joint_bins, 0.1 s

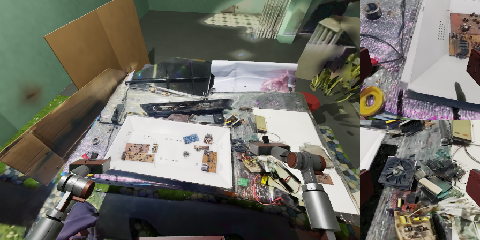R joints 110 -76 -86 -78 18 51 -9, 618 -442 155, 74 -1 -67, -1 -100 1, 84. L joints -82 -90 104 -100 16 46 -18, 557 412 114, 74 0 -68, -1 -100 -1, 84. Torso joints 140. Base. Camera 62 -2 922, 70 -1 -72, -1 -100 0

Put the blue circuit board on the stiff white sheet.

128 128 128 128 128 128 128 255 128 128 128 128 128 128 128 255 128 132 129 128
